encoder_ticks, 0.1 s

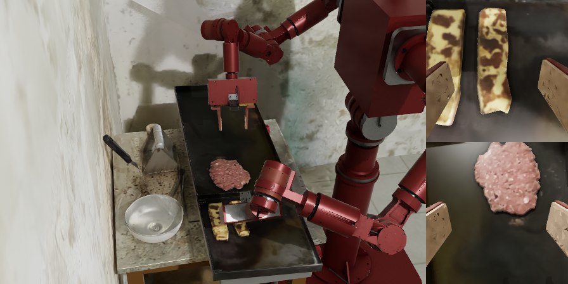R joints 154 -103 -111 -62 38 110 -47, 430 -2 204, 2 41 -91, 100 -6 0, 70. L joints 42 67 -60 -74 -76 92 62, 457 306 137, 0 -64 -77, -100 0 0, 60. Camera 685 1262 1143, -12 -78 -61, -99 15 0
3804,880,789,1340,2479,3299,1519,70,2521,2814,1365,1205,1183,3097,2749,60

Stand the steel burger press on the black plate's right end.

3804,880,789,1340,2479,3299,1519,70,2515,2810,1361,1195,1179,3103,2739,60
